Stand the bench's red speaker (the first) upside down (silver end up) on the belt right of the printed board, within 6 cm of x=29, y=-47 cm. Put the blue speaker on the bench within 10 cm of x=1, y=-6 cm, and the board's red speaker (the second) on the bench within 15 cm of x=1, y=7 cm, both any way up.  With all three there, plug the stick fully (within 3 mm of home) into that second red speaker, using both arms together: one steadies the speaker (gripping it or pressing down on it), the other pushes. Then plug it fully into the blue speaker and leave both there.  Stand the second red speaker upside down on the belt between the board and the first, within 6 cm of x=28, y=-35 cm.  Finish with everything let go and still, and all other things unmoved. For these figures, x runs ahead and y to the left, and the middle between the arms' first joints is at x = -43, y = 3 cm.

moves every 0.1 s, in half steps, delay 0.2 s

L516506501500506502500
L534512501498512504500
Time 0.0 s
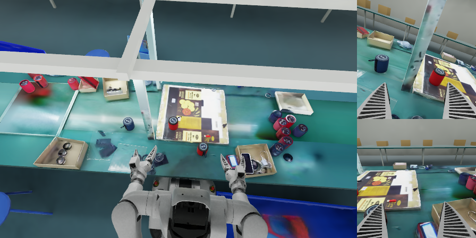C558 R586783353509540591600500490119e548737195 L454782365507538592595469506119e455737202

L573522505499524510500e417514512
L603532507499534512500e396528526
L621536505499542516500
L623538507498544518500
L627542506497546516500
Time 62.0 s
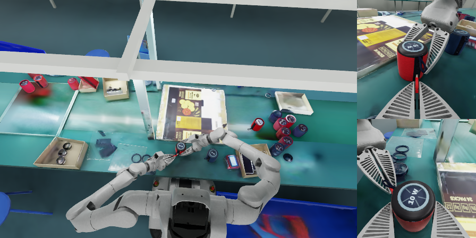C558 R508827382427568500499499600086e613747312 L498828369565556550565491425006e390738272

L500500500500500500494
R498500500500500500505 L500500500500500500494
R498500504 L491500515502492502494
R498500504 L482500522504492502494
R498498504502500502505 L486500517504494502494e502502498
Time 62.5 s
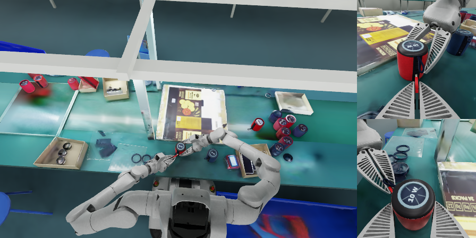C558 R508828382427568499499500600083e613747311 L498828368564557552567491427007e390738270

R501498506 L488498521504496502494
R501498506 L490498519
L491496515
L493496511
L497496510504492502494
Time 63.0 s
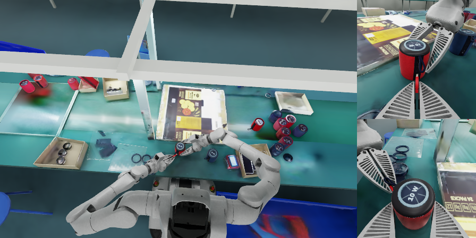C558 R508828382426568500499500600082e613747311 L497829369563557553569492428007e390739269

L497496510506486501494
L501496508510480503494
R498500498500500500505 L503496508512476503494
L505494508512474501494
R498500496 L505492506512472501494
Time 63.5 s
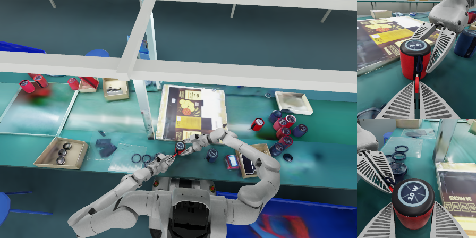C558 R508828383426568500500499600081e613747311 L498829369555555563577496436007e393743265

R497500494 L503494506514478499494
R499500494 L503494508516484495494
R499500494 L501496508515488493494
R498500496 L499496508515490493494
R498500496 L499496508515492493494
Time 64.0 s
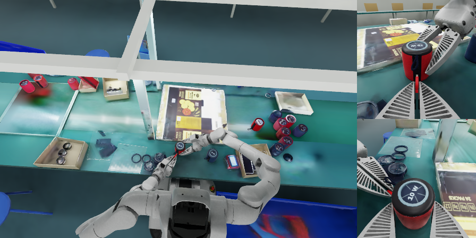C558 R508828383427568501500499600081e613747311 L499830369545548575586500448007e399751257

L499496508515492493494
L499496506512492495494
L499496508510494497494
L497494508506496499494
L497494508
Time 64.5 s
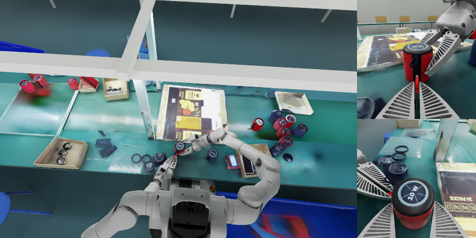C558 R507828382426568500500499600081e613747311 L500830369543538582588500453007e404755253

L497494506
L497494506
L497494506
L497494506
L497494506
L497494506
L497494506
L497494506
L497494506
L497494506
L497494506
L497494508
L497494508
L499494510
L499494512
L499494512
L499494512
R500500496 L499494512
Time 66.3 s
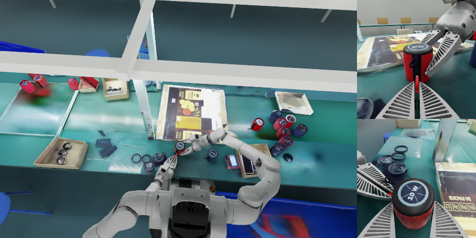C558 R508828383427568501500499600081e613747311 L500830370542537583589500454006e405757253

R497500494 L499494510
R497500494 L499494510
R497500494 L499494508
R497500492 L499494508
R497502492 L499494506
R497502492 L497494506
R497500492 L497494506
R497500492 L497496506
R497500492 L497496506
R497500492 L499494506
R497502492 L499494506
R497500492 L497494506
R497500492 L497494506
R497500492 L497494506
R497500492 L497494506
R497502492 L496494504
R497500492 L494496499
R497500492 L491496495
R497500494 L487494489
L483494486
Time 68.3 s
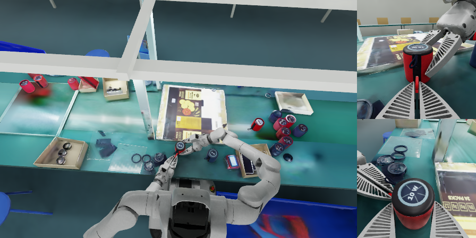C558 R508828383427568501500499600081e613747311 L500830370542537583589500454006e404756253

L490492481500504502494
R501500506500500500490 L502490476498510502494
R501498506502500500495 L543484468492528503494
R501498508502502500490 L579480461488544505494
R499498508502502500504 L616470449484560505494
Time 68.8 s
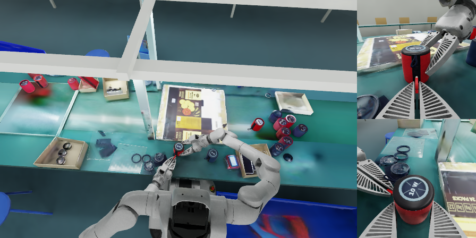C558 R508828381427568499499500600074e613747311 L498829367545539581587501451007e401752253

R495494509 L643460441482568504492
R500500500500500500500 L500500500500500500490
R500500500500500500500 L500500500500500500490
L524484498498512500494
R504498502 L502488500500508500494
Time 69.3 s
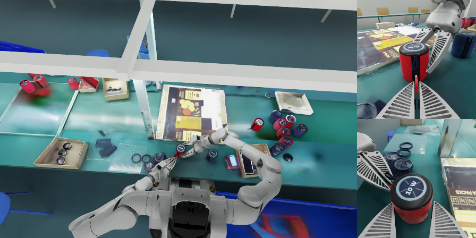C558 R511829379428569497498502600079e615746310 L500829364558547567576501435007e393743262

R500498504 L500492500502502498494
R498498504 L502492502
R498498504 L502494502
L502494502
L504494502
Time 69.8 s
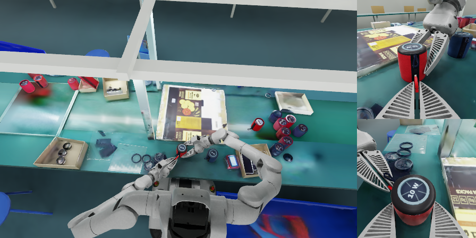C558 R511829378428569497498503600079e615746310 L501828364560548564573500432007e392742263

R500498502500500500495 L504494502502500498505
R500498502500500500495 L504494500502496498500
R500498502500500500495 L504496500502492498500
R500500500500500500505 L504496500504490498500
L504496500504488498500
L504496500504488498500
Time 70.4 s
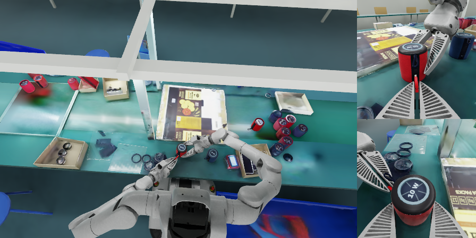C558 R511829379428569497498502600079e615746310 L501828364558546567576501435007e394744261

L504496500504488498500
L504498500502488498500
L504498500502486498500
L504498498504486498500
L504498498502490498500
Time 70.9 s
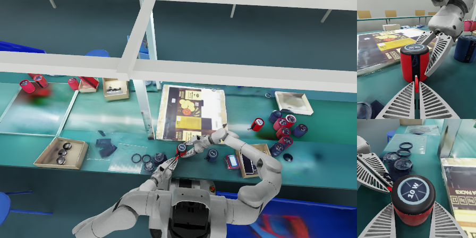C558 R511829379428569497498502600079e615746310 L502828364551544574582501443007e397748257

L502498500502492498500
hold
hold
hold
hold
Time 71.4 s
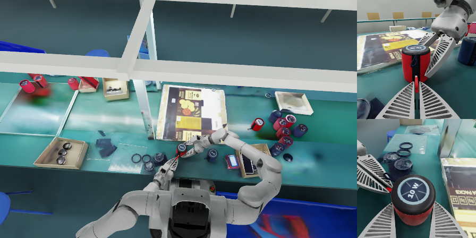C558 R511829379428569497498503600079e615746310 L502828364547542577585501448007e400751254

hold
L498502498
L498504498
L496504496
L493504493
L493504489
L491504489
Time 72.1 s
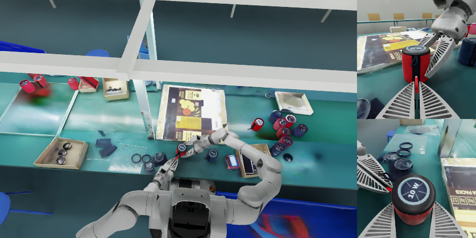C558 R511829379428569497498503600078e615746310 L502828364547542578585501448006e400751254

L491504487
L489504487
L489504487
L489502489
L489502491
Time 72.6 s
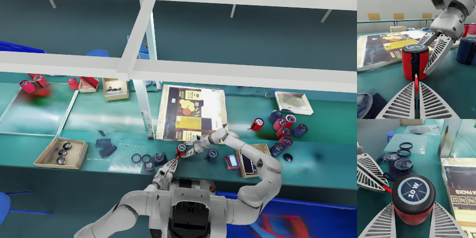C558 R511829379428569497498503600078e615746310 L500828361547542578585500448006e399749252

L489502491
L489504491
L491504495
L492504499
L492504501
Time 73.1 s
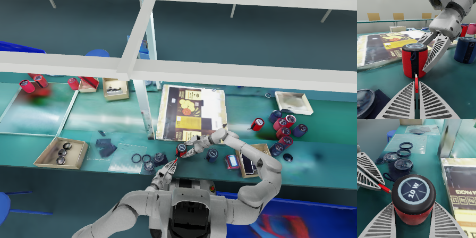C558 R511829379428569497498503600078e615746310 L499827358548541578585500448006e398747251

L492504503
L494504503
L494504503
L496504500
L496504500
L498504500
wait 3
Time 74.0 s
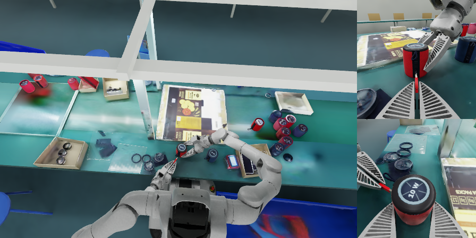C558 R511829379428569497498503600078e615746310 L499828359547542578585501448006e397747251

hold
L497498494
L497498488500502500500
R500500500500500500537 L518492482496514500500
R500500500500500500537 L540484478494524501500
R502494500500500500523 L570484477490536503500
R504488502 L593482483488546503500
